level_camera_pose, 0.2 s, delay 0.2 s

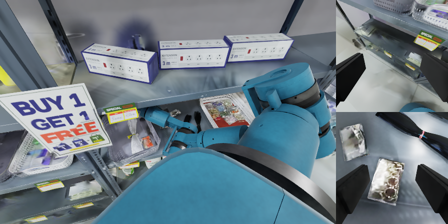R -6 720 623, 53 82 20, 34 1 -94, 60. L -563 655 37, -59 62 52, 66 0 75, 72. Base. Head -49 46. Camera 772, 0 72 69, 100 0 0
R499680406553582520534501406060 L359664259441562552566500575072 B500500500 E500500

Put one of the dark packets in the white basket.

R499681407553583516529501404060 E501500
